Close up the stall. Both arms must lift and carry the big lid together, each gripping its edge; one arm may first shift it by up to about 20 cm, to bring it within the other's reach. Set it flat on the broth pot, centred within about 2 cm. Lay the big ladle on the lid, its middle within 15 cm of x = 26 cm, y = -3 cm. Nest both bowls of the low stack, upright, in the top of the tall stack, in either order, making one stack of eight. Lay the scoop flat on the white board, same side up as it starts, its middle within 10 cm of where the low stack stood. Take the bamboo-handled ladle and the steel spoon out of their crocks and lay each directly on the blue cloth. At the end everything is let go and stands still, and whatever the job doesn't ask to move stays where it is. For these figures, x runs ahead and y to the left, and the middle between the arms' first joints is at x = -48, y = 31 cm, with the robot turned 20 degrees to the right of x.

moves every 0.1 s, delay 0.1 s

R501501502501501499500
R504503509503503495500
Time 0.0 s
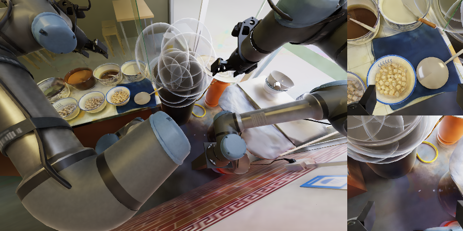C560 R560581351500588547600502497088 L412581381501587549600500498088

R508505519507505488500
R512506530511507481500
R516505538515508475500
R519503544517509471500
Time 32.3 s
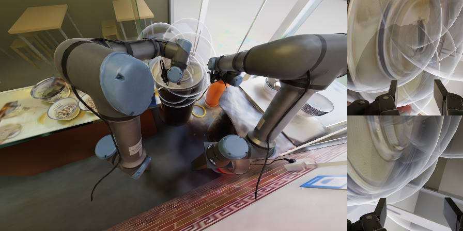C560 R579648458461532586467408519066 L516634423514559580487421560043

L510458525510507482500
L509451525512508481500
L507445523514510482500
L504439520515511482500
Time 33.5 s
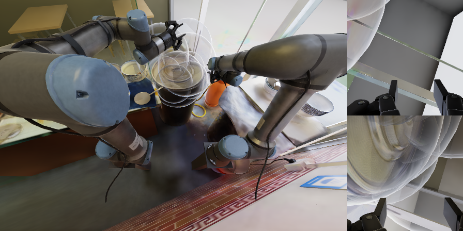C560 R579648458461532586467408519066 L517566433571488569462410523043

L483454460523517506500
L482465457522517510500
L481477454521516514500
L480489455520514518500
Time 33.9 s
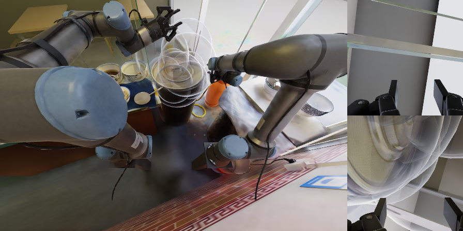C560 R579648458461532586467408519066 L511550418586478547473404503043

L478500456518512521500
L475511460517510524500
L471520464515509527500
L467528469514507529500
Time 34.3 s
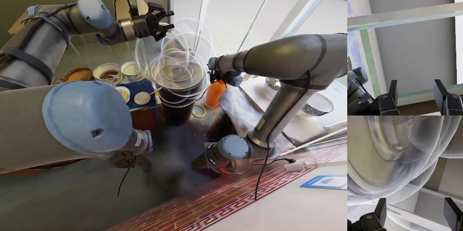C560 R579648458461532586467408519066 L503550402596494529499402483043

L462533474513504530500
L456538480511501531500
L451540485509499532500
L445540489506497533500
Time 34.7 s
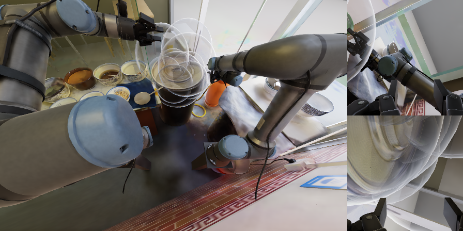C560 R579648458461532586467408519066 L489562393593526526534412466043

L441538492505494532500
L436534494504492531500
L433530495503491530500
L432525494502490529500
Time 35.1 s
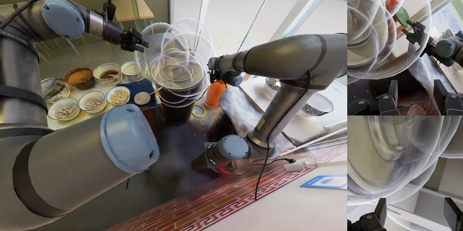C560 R579648458461532586467408519066 L467575390573558535568436465043

L431520494501489528500
L433515492501488526500
L435511492500488524500
L439507490500488521500
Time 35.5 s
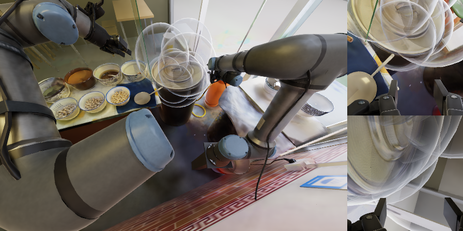C560 R579648458461532586467408519066 L443581388544578544590464475043

L444503489499488519500
L450501488500489517500
L456499489499490515500
L463498490500491512500
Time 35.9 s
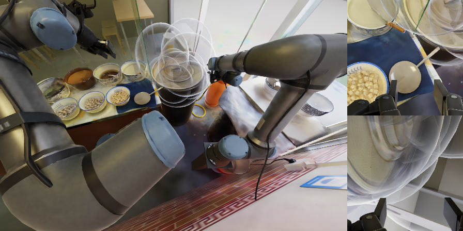C560 R579648458461532586467408519066 L423582384517586549598487488043

L471497491499493509500
L479498493500495507500
L487500496500497504500
L494500499
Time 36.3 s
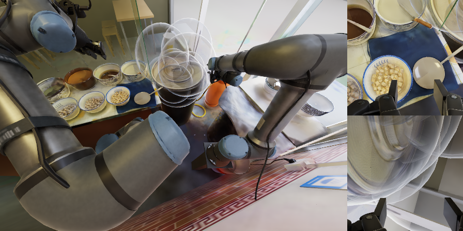C560 R579648458461532586467408519066 L413581381503587549600499496043

L498501500
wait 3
R501499501500501500500
R505496505502503498500
R511490510504505497500
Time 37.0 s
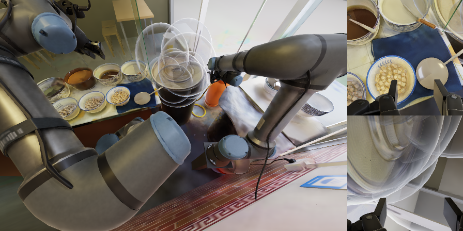C560 R580648458462532587467408519066 L412581381502587549600500497043

R517482516508507495500
R524475521510510495500
R532467525513513493500
R537460525514516493500
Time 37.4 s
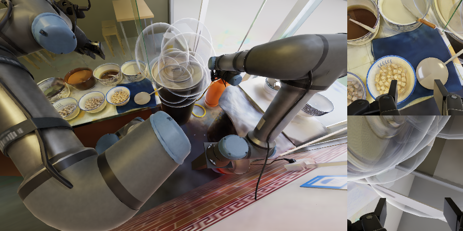C560 R587642464473525593463408514066 L412581381502587549600500497043

R542453524516518492500
R547447522517520493500
R553441518518523493500
R556436512519525494500
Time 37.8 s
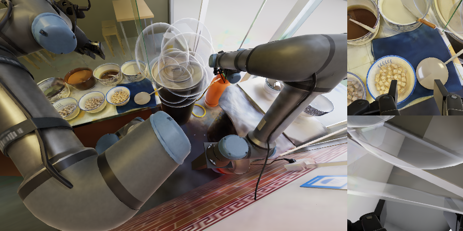C560 R603626472497508600457410506066 L412581381502587549600500497043

R559433504519527495500
R560432495519528497500
R561433486519529499500
R561435477519530501500
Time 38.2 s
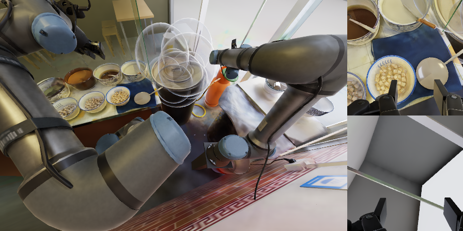C560 R625603473531484594453412501066 L412581381502587549600500497043

R560440468518530504500
R557448460517530507500
R553456454516529510500
R548466450516529512500
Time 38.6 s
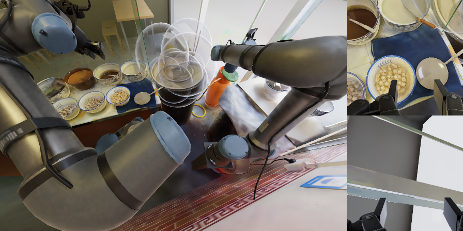C560 R647583461565469570457410499066 L412581381502587549600500497043

R542475447515527514500
R536486447514525516500
R529494449513523518500
R523501453512521520500
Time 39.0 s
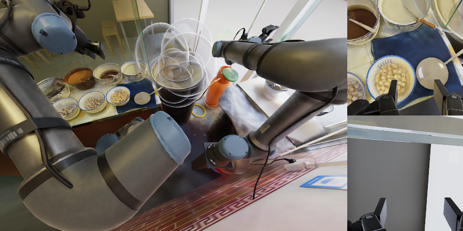C560 R663575442589473537473404494066 L412581381502587549600500497043

R516508458511518520500
R510512463510515520500
R504516469509513520500
R500518475508511520500
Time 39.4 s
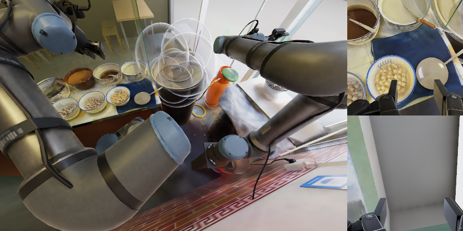C560 R669579427599493513495401484066 L412581381502587549600500497043

R497517481508509518500
R495517485507506516500
R494515489505505514500
R493511492504503511500
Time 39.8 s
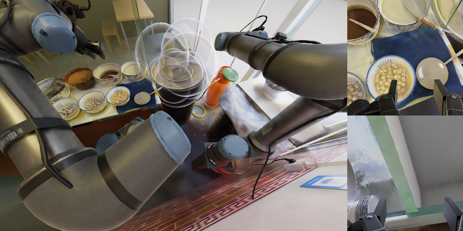C560 R668586419599515502515404474066 L412581381502587549600500497043

R494508495503502508500
R496504497503501505500
R498502499
hold
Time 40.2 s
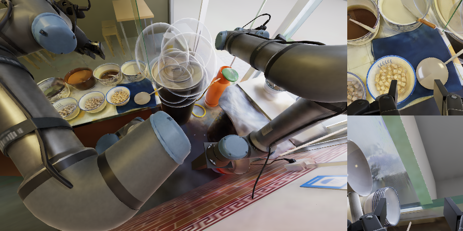C560 R666589418597524500523407471066 L412581381502587549600500497043

R499498500
hold
hold
hold
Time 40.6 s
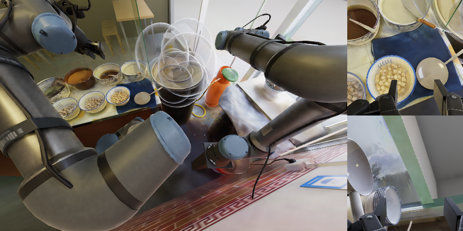C560 R666589418597525500524407470066 L412581381502587549600500497043

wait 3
R503503498500501501500
R509511492501504505500
R518522484503508510500
R526535476504511515500
R531545472506512520500
R533553470509513524500
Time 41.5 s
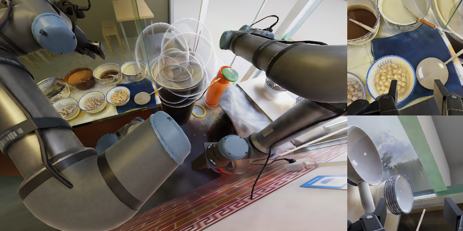C560 R672597412592538493533413463066 L412581381502587549600500497043

R532556472512513526500
R530556476514511527500
R528553483517508528500
R527546490519505527500
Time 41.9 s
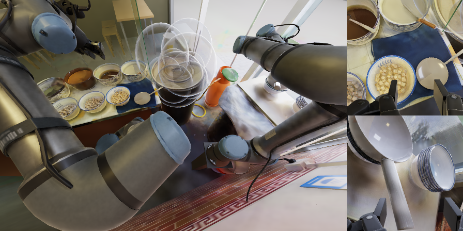C560 R683616402573567489551435444066 L412581381502587549600500497043

R526537496521503524500
R525527500522500521500
R524517503523498517500
R523507504522496513500
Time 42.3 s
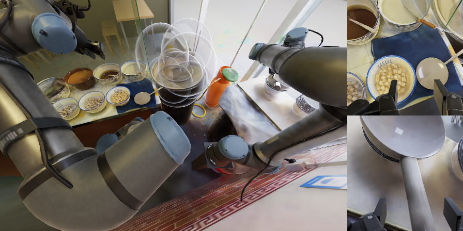C560 R693627401550586509564470429066 L412581381502587549600500497043

R521501503520496510500
R518497501516496507500
R514497500512496504500
R509498499507497502500
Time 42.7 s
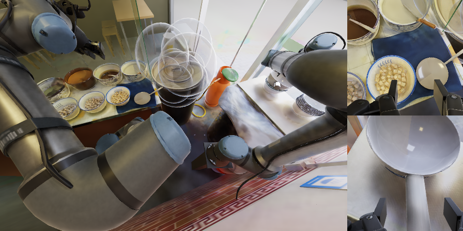C560 R700627403539586533570496428066 L412581381502587549600500497043

R505501499503499501500
R502503499
R501503499
R501502499
